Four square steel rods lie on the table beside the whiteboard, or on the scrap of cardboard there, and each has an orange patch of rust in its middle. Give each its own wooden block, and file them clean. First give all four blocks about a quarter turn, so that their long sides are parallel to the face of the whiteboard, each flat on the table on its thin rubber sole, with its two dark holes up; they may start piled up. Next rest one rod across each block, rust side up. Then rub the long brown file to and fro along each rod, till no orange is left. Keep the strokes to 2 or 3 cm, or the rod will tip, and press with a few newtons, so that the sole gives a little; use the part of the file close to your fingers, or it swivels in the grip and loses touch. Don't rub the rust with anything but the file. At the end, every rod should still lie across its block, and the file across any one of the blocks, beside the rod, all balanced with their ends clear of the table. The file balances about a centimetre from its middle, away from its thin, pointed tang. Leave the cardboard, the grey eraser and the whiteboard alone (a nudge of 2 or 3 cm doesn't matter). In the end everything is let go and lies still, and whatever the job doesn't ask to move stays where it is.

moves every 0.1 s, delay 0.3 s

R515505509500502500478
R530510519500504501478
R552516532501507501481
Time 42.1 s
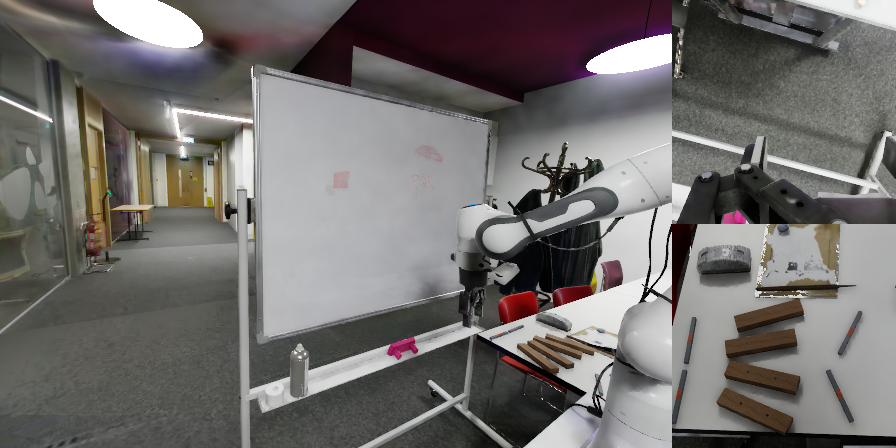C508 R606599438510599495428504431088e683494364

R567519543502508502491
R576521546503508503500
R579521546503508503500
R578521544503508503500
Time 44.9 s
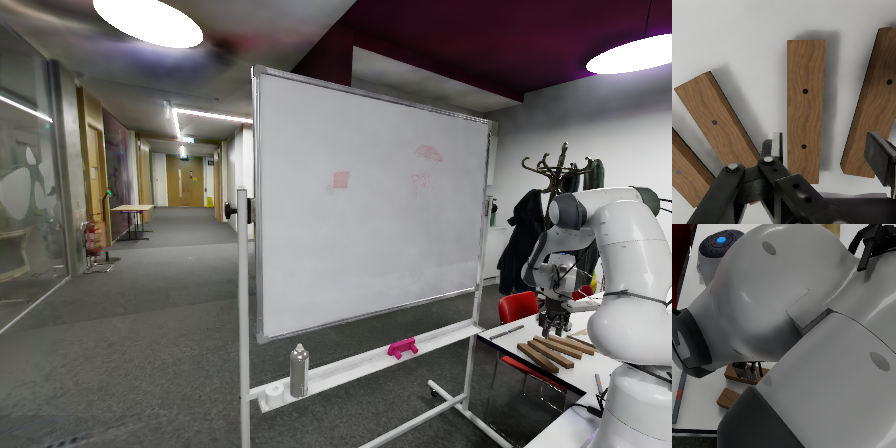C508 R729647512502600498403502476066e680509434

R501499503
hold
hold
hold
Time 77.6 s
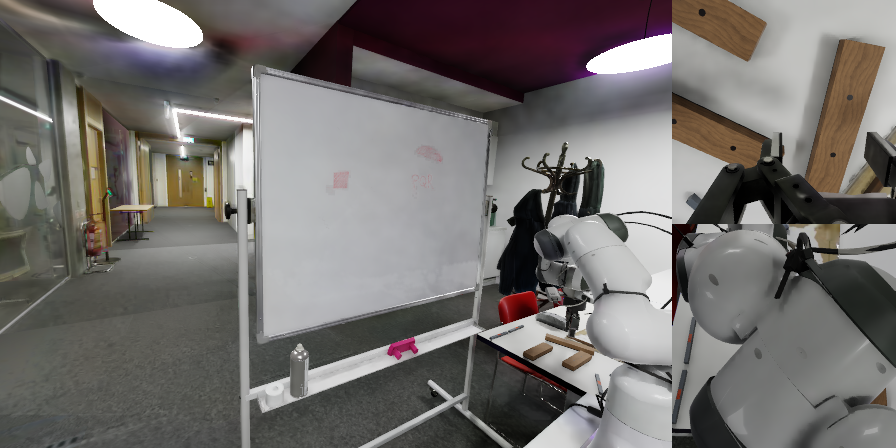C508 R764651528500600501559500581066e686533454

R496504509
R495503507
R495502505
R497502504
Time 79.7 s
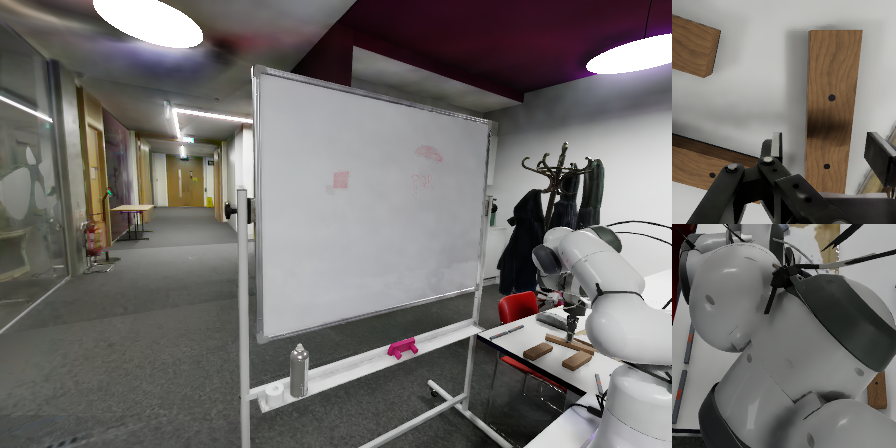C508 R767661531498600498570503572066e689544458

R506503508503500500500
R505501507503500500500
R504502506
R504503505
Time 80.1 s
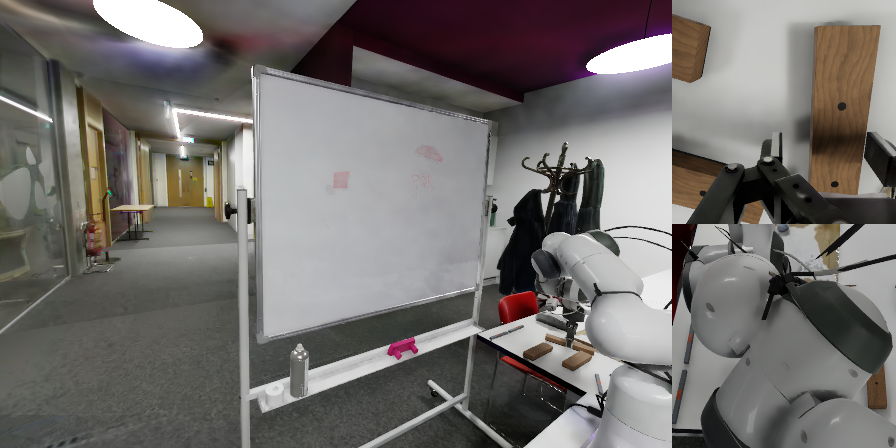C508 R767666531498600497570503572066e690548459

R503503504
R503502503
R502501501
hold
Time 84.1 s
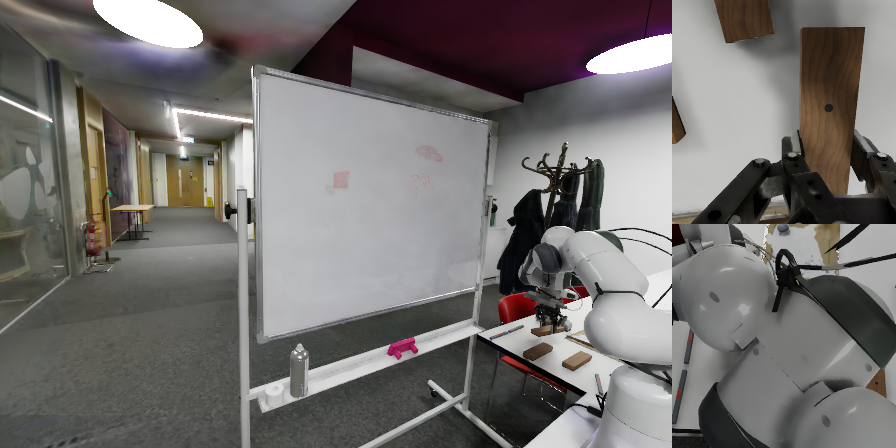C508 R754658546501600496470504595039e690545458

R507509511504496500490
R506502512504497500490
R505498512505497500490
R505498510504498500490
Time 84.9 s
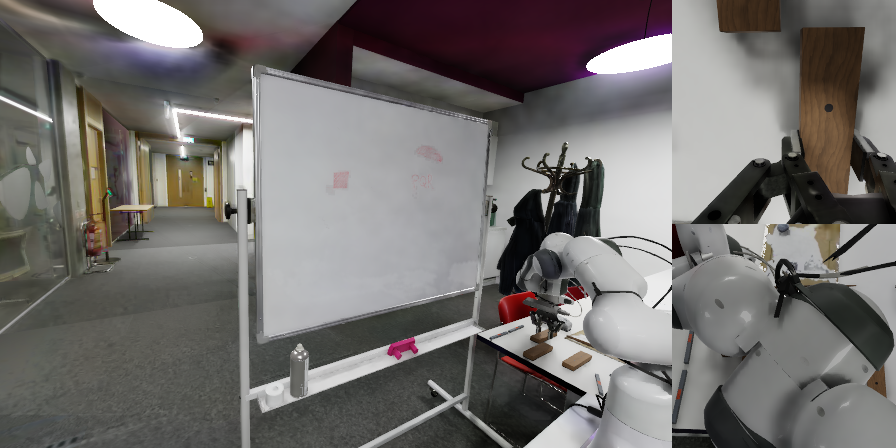C508 R752666548500600495454504589039e692551460

R501499503
hold
hold
hold
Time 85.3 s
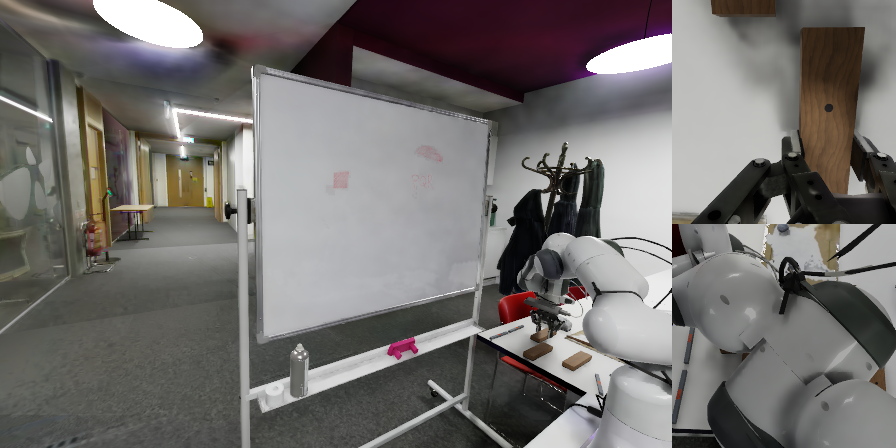C508 R753666550500600498453501588039e693551459

hold
hold
hold
R500495499499500500517
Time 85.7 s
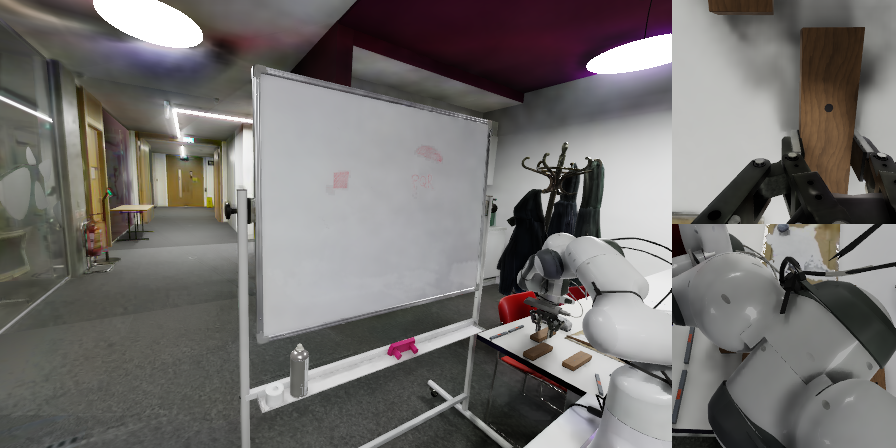C508 R753666550500600499452501588039e694551459

R500491499499500500517
R499480499499500500517
R499471498499501500511
R483466506499500499500
R467466514499500498500
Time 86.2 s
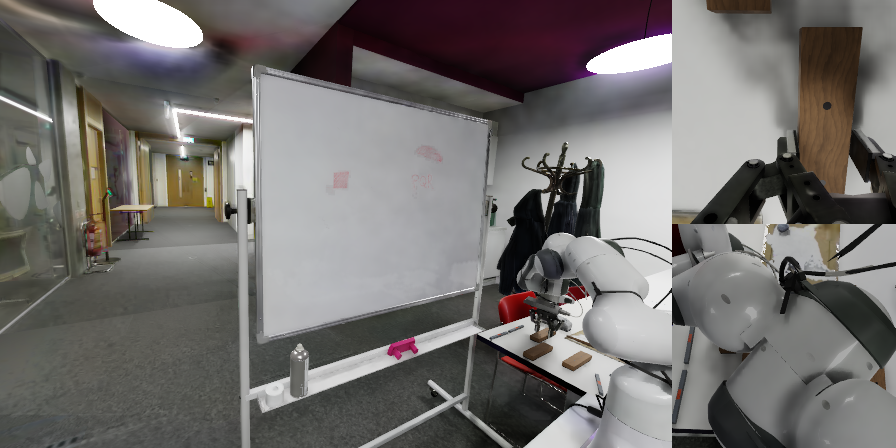C508 R753665551500600499452500588050e693551459

R450477522499500496500
R439488527499501495500
R445497524499502495500
R457501520500503494500
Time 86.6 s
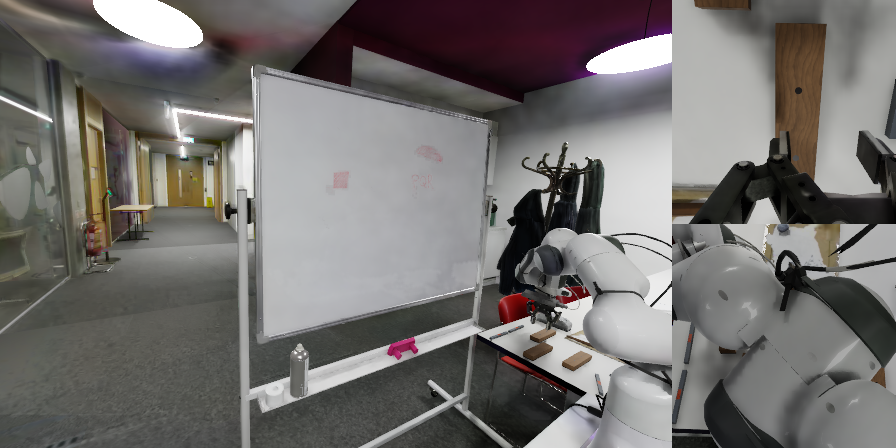C508 R750657556501600503450498587056e691548459

R480502511500503495500
R497503503499503496500
R506503498499504497500
R509503497499504497500
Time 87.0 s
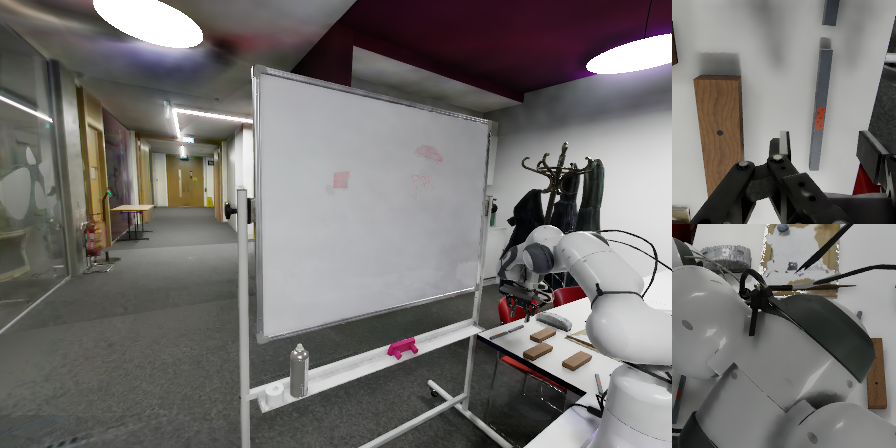C508 R731655565504600504449499586056e683547460

R507503498499503498500
R504503498499503498500
R503503499499502498500
R501502500
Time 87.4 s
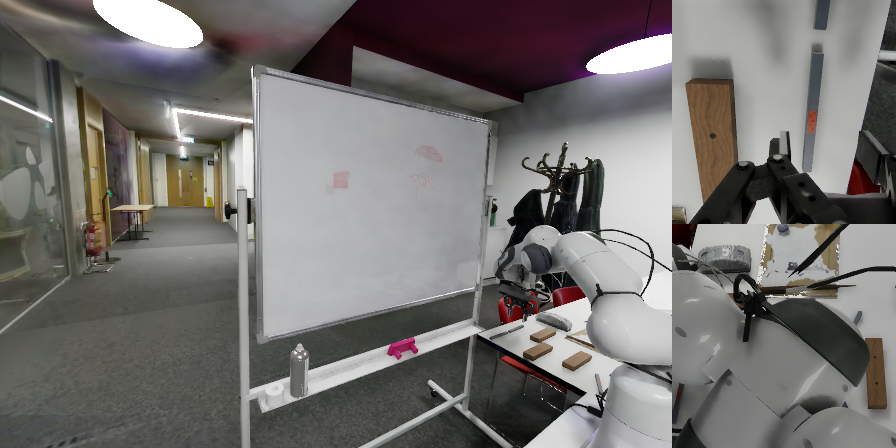C508 R731655565505600504449499586056e682547460

hold
hold
hold
hold
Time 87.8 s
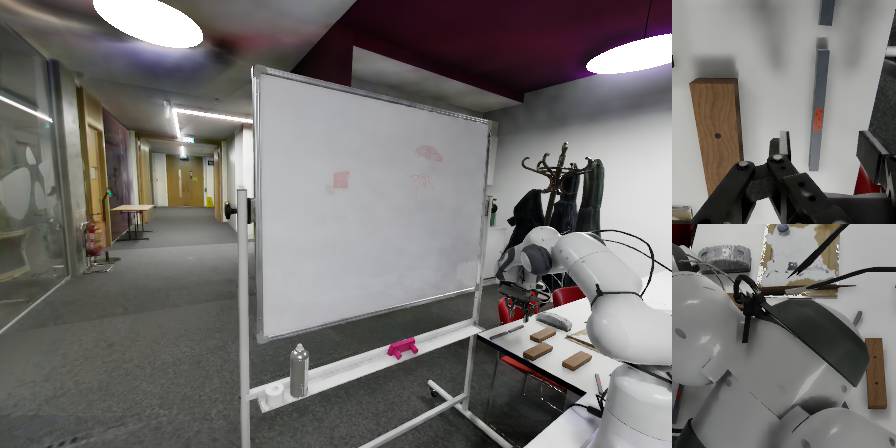C508 R732655565507600503451501587056e682547461

hold
hold
hold
R500511500500500501475
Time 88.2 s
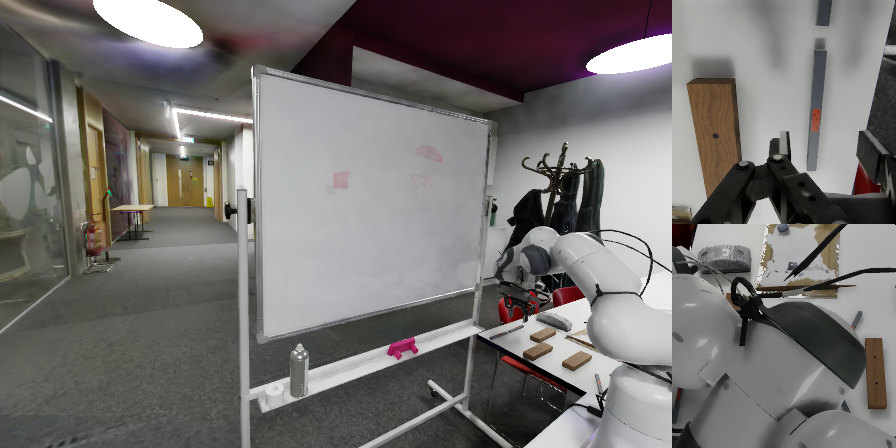C508 R732655565507600503451501587056e681548461

R499521500500501501475
R499529501500501501479
R499533503501501501488
R498528505
R498522506
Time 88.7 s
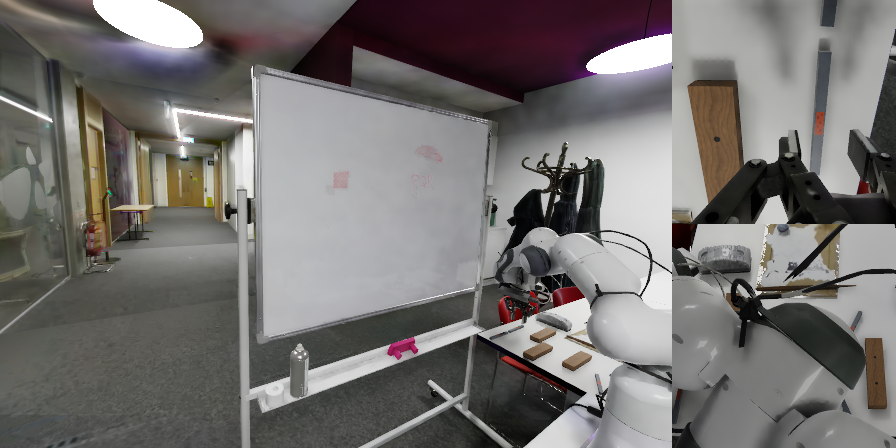C508 R732657565508600502451502587043e681548461

R498512507502501502500
R498505507502501503500
R498500506502501503500
R498499505502501503500
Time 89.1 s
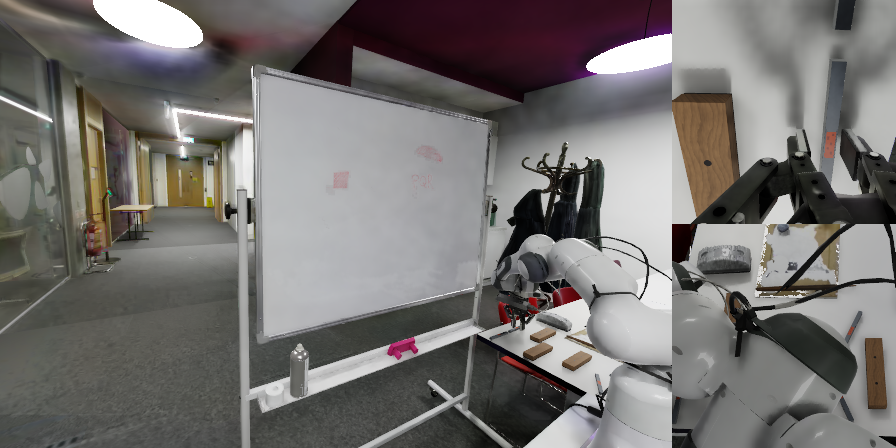C508 R732666564510600501451504587031e681554463

R498500503502501503500
R498500503501501503500
R498501502501501503500
R498500502
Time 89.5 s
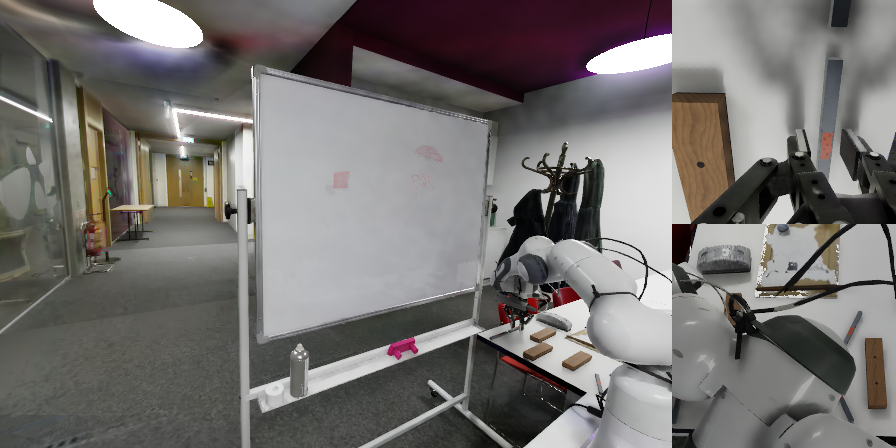C508 R732667565510599501451504587031e681555463

R498500501
R498500500
R498500499
R498500499
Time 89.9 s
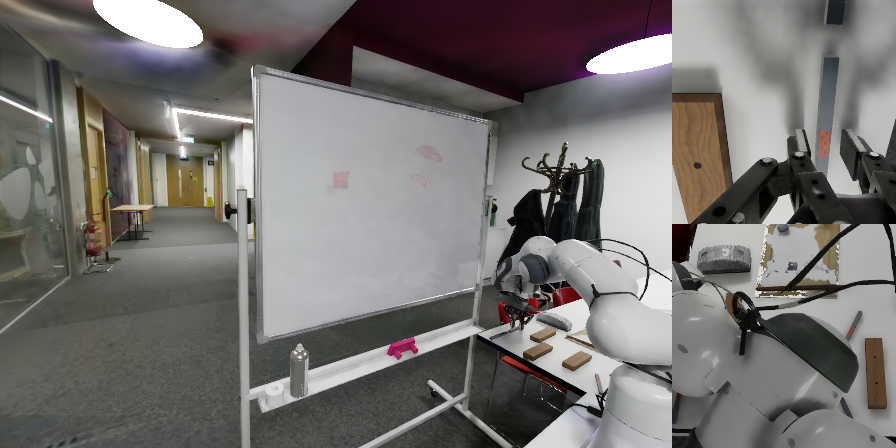C508 R732667566508600502452502588031e682556463

hold
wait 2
R500500499500499500469
R500500499500499500469
R500500499500499500473
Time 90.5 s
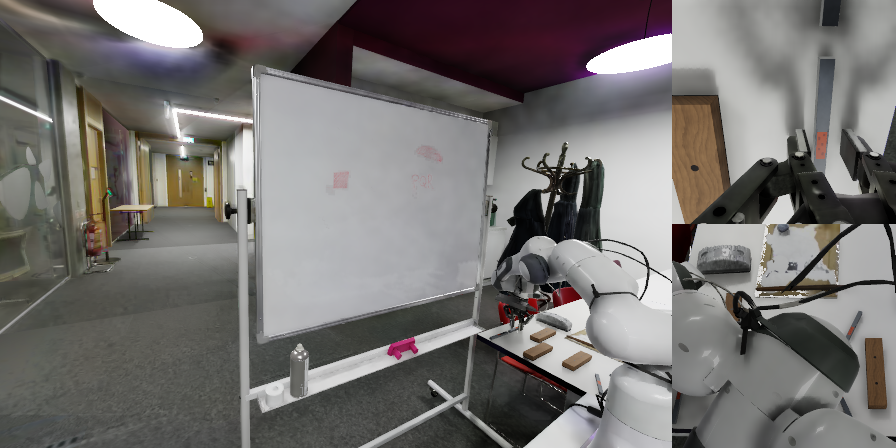C508 R732667566507600503453501588031e683556463

R500500499500499500482
R500487499500499500490
R500475499500499500490
R505464495500488500490
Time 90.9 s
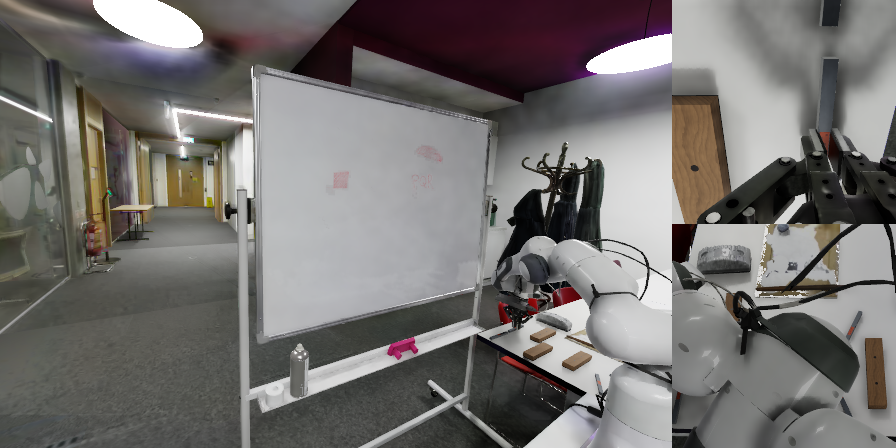C508 R732667566507600503453501588010e683555463

R511456490499476500490
R517461482499466500490
R521469476498461500490
R521480473498458500490
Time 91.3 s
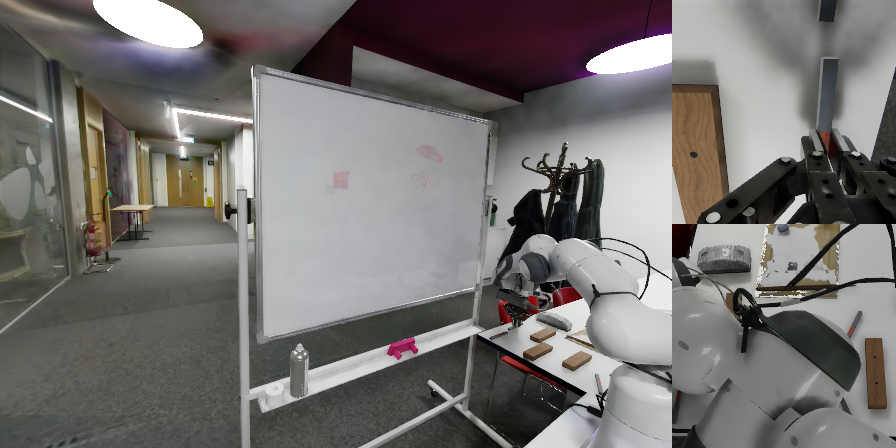C508 R732663567507600504447500585010e683554462

R519487474499456500490
R517491476500455500490
R517492478501455500490
R517493479501455499490
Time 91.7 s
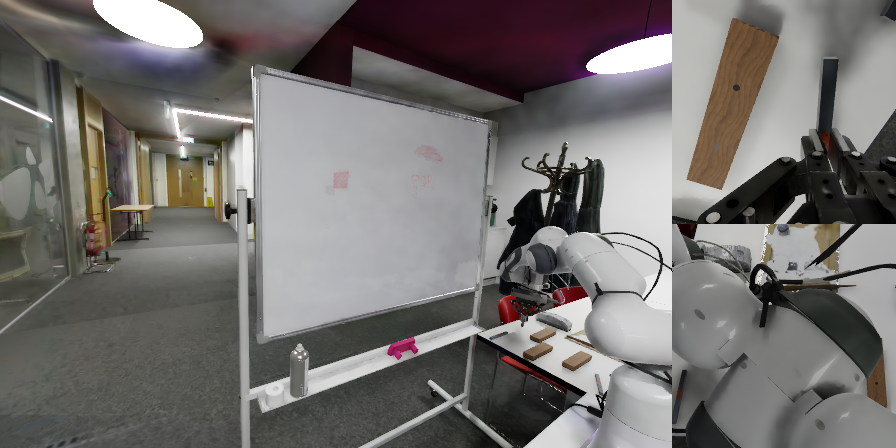C508 R739655564505600505419501559010e687547459

R517493480501455499490
R517494481502454499490
R517495481502454499490
R517498482502457499490
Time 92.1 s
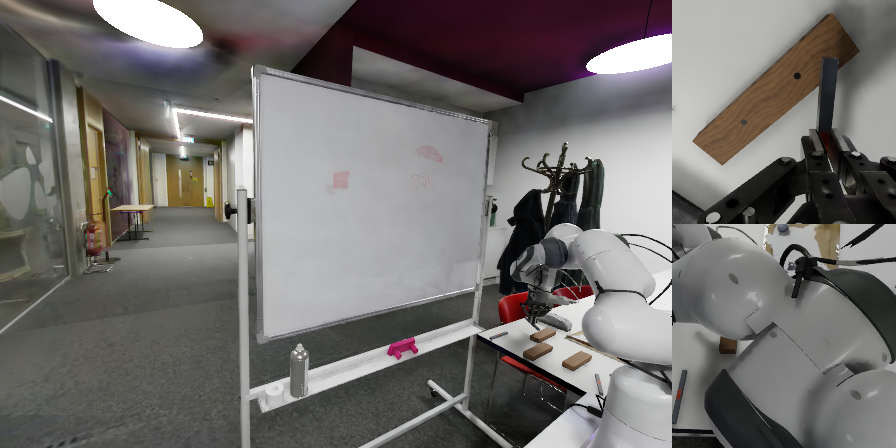C508 R745655558501600506401500517010e694543457

R516501483502459498490
R510505487501470498490
R505508492501479498490
R500510496501488498490
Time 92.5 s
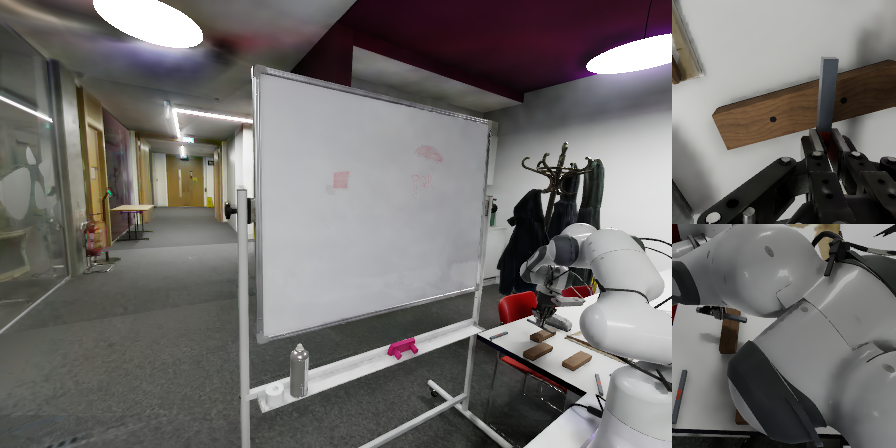C508 R751656553497600507404499473010e701542454

R499512499501493498490
R499509501501496497490
R501505502502498497490
R502501502502498497490
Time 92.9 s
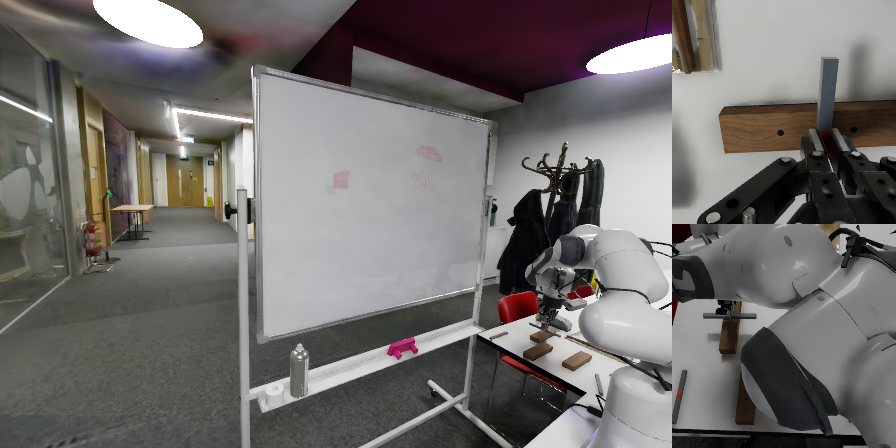C508 R753659551495600506411498454010e704543453

R503499502502498497490
R503498501502498497490
R502498501501499497490
R501499500
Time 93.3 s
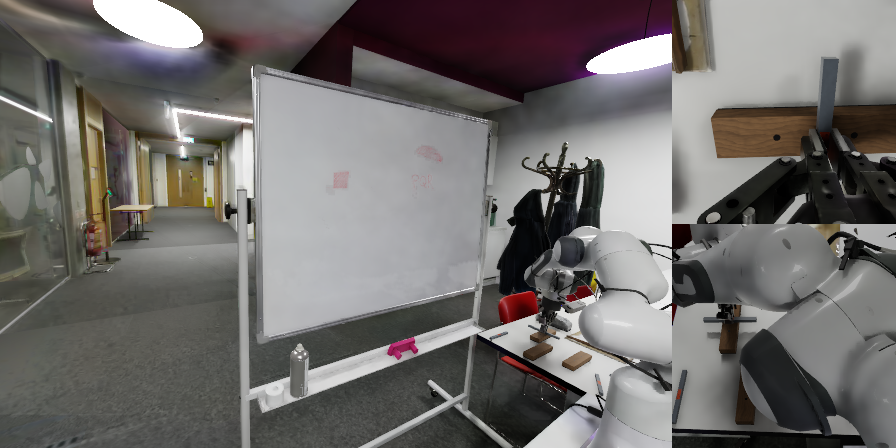C508 R752661550495600506412498453010e704544453

hold
R500498499
R500498498
R500497498
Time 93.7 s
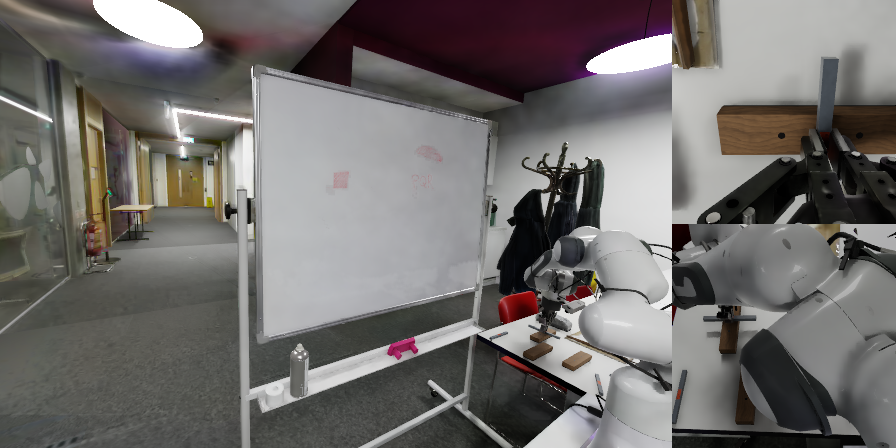C508 R753661551497600507413500451010e704544453

R499497498
R499497499
R499498499
hold
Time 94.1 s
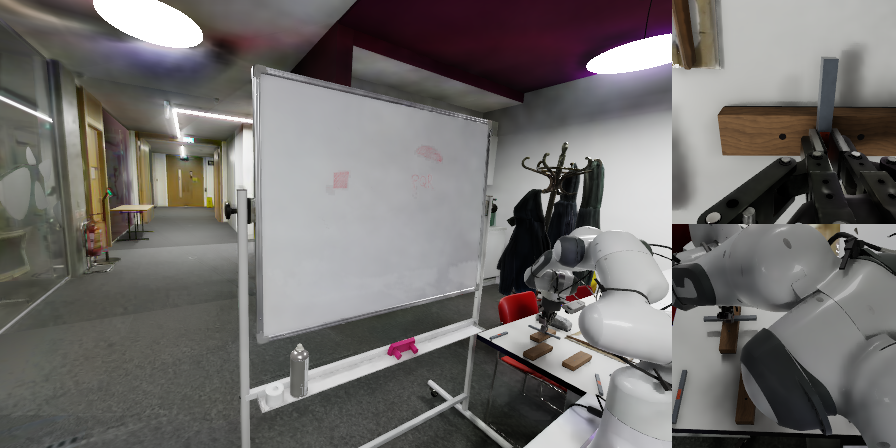C508 R753661551497600507413501451010e704544453

hold
hold
hold
hold
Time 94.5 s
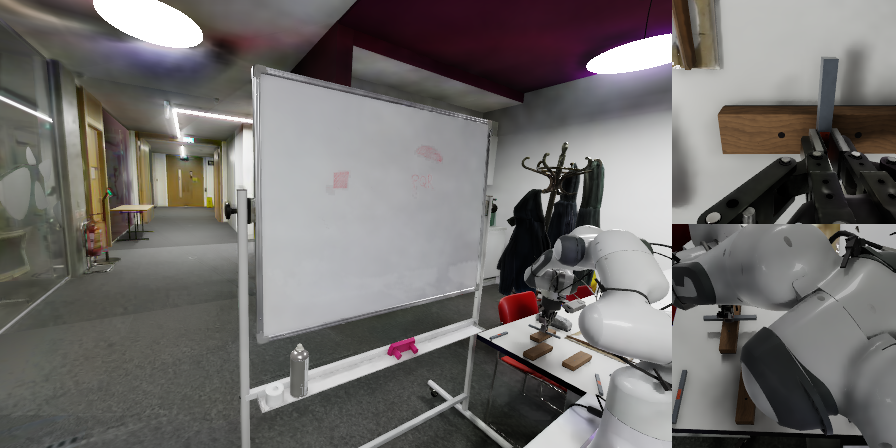C508 R753661551497600507412501452010e704543453

hold
R500496501500499500522
R500491501500499500522
R499479500500500500521
R497470499500501500512
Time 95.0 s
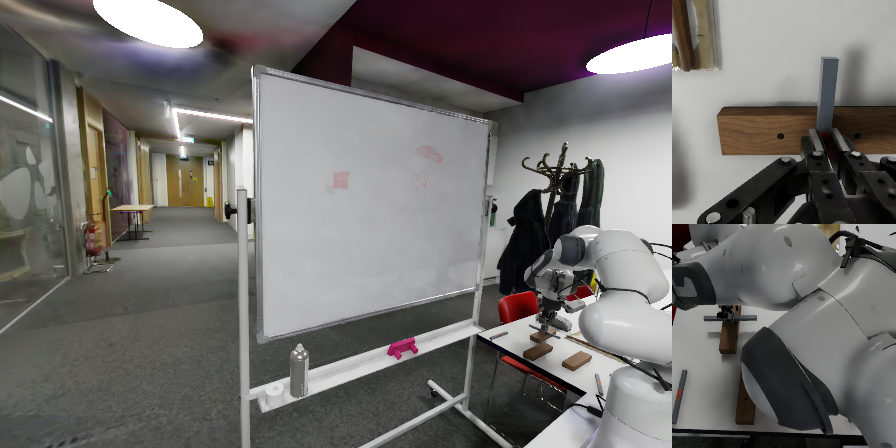C508 R753661551497600507412501452011e704543452

R483470496499512501500
R469474494497523501500
R456486492496532501500
R449497491496537500500
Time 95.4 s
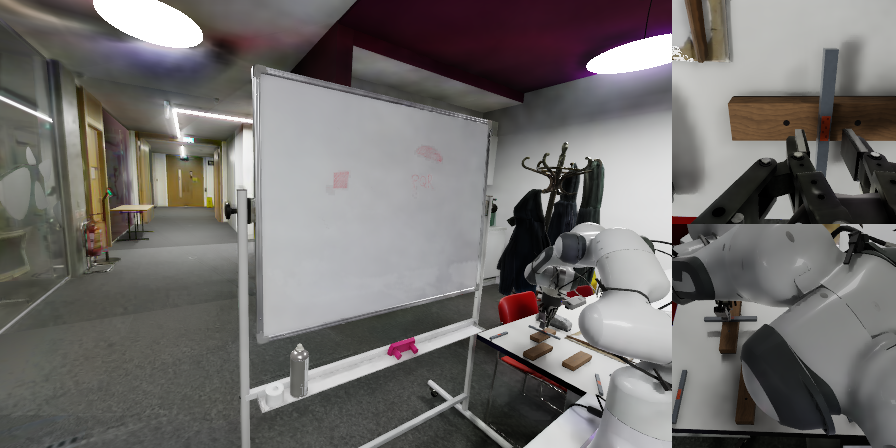C508 R753655552498600509412502453032e703540452

R448504491496540500500
R451507492497541499500
R455507493498542500500
R457506493498542500500
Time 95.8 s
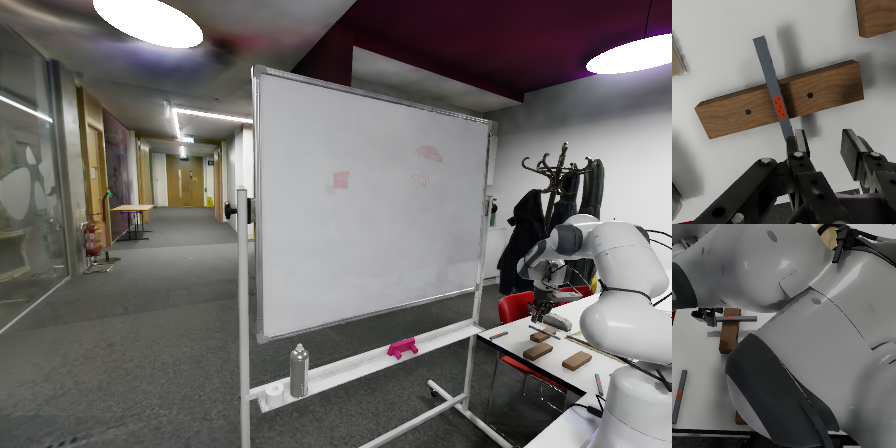C508 R742650551499600506402500483032e696533451

R457505494499542500500
R457504495499542500500
R456504496499542500500
R456504496499542500500
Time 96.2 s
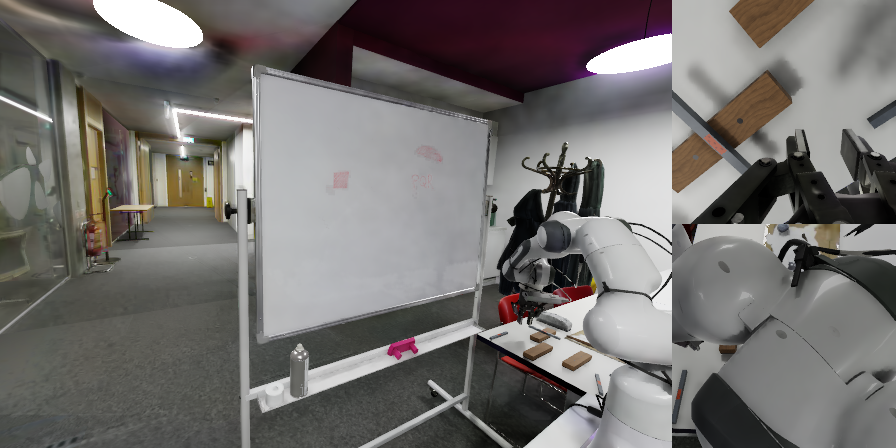C508 R727653550501600502403501524032e686530452

R457504497499541501500
R457504497500541501500
R463503498500536501500
R469502498500530501500
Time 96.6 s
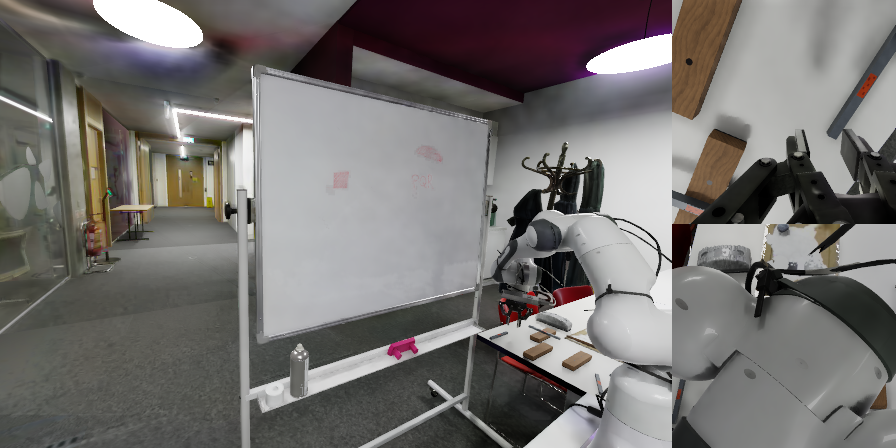C508 R713654548501600499422502562032e677529452

R482501499500520500500
R493500500501511500500
R499499501501506500500
R502498502501503501500
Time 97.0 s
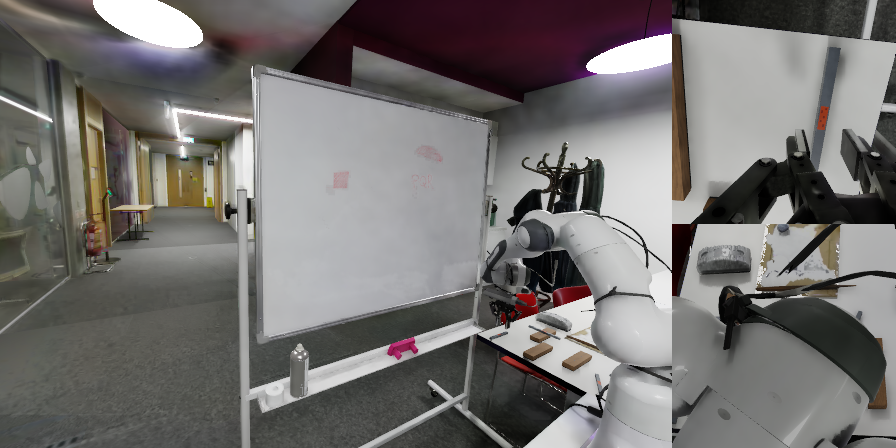C508 R702656547500600498446502584032e670528452

R501498502
R499498502
R498499502
R498499502
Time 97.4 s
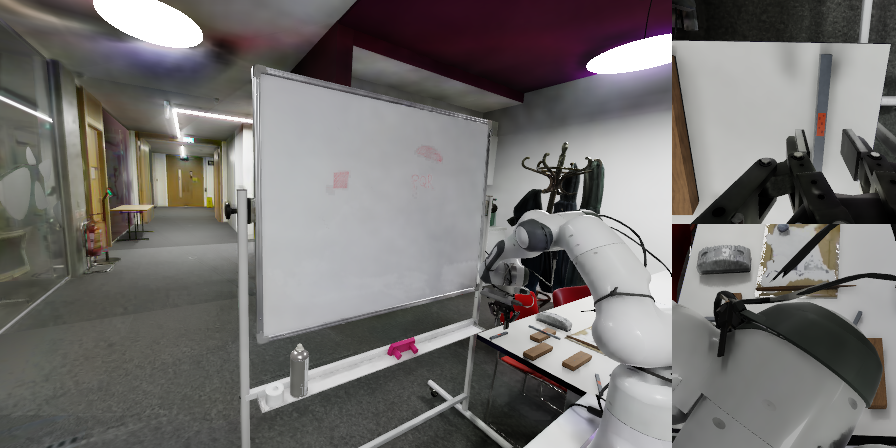C508 R700656547500600497454502589032e669528452

hold
hold
hold
hold
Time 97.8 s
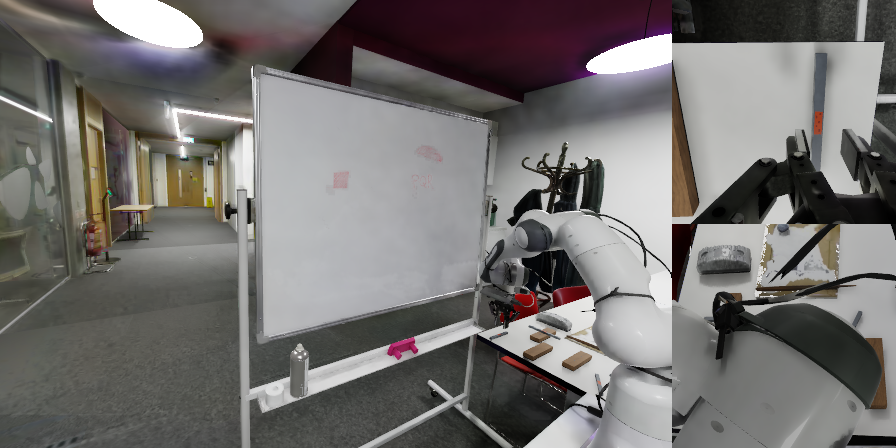C508 R700655547499600498455501589032e668528452

hold
hold
hold
hold
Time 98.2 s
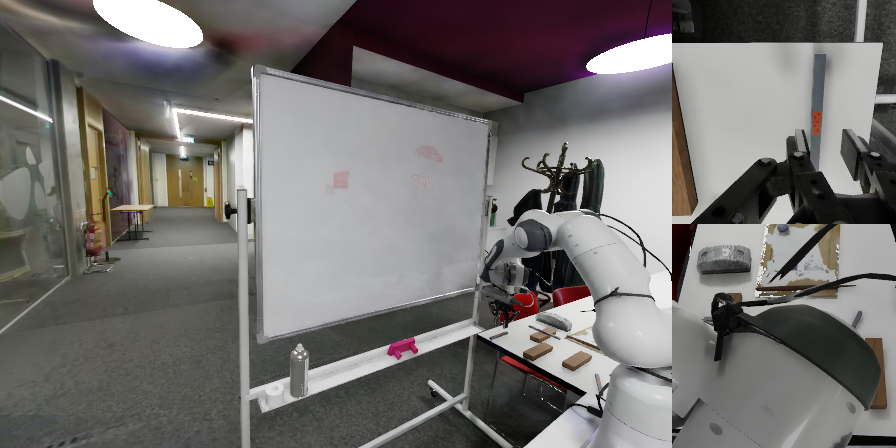C508 R700655547499600499455501589032e668528452

R499512500
R498522501500501500500
R498531501
R498535504
R499531506
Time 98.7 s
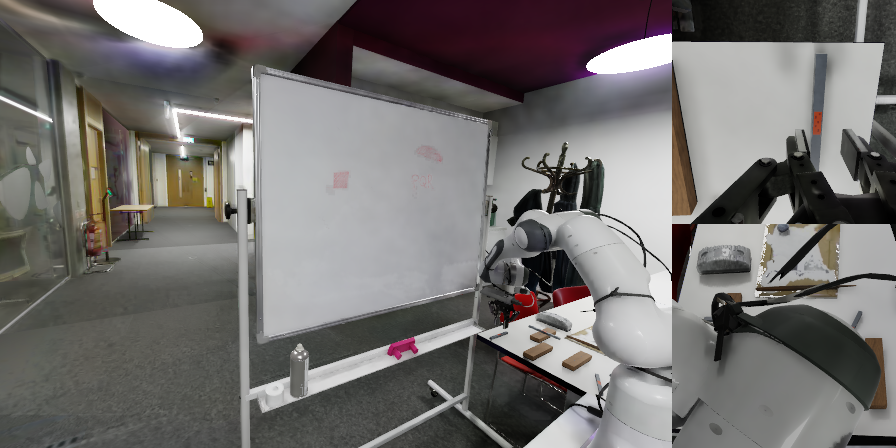C508 R700656547499600498454501589032e668529452

R500525508
R500515510
R501508512
R501503512
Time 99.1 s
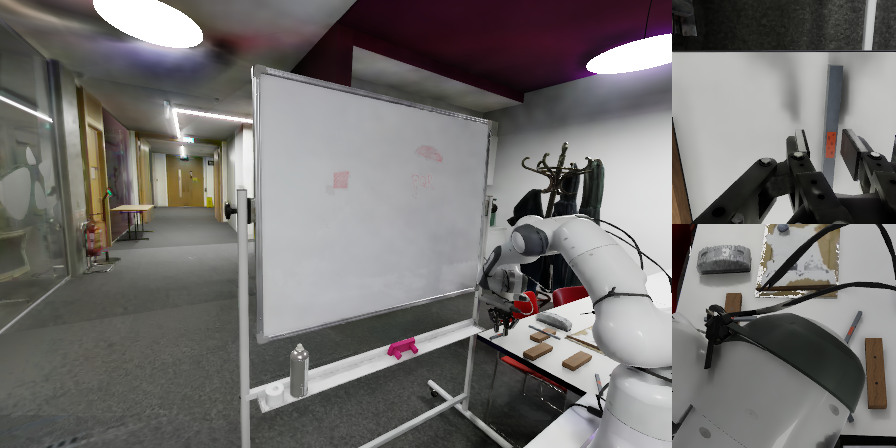C508 R699664545499600497455503589032e667532454

R501502512
R501503511
R501503510
R501504508
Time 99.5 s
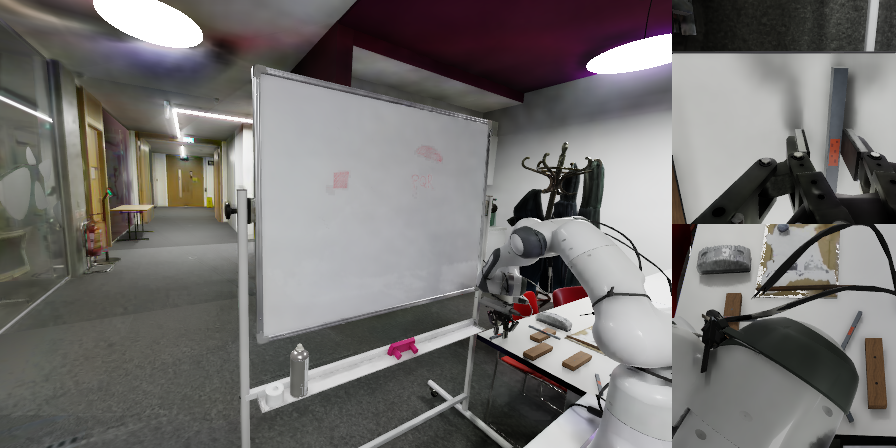C508 R699666545500600497455503589032e667534455

R501503506
R500502503
R500501502
hold
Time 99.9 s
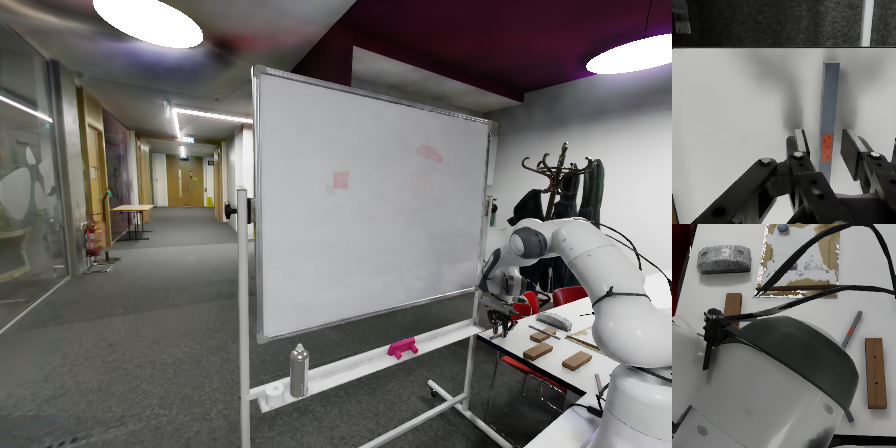C508 R699667547499600498455501589032e668534455

hold
hold
hold
hold
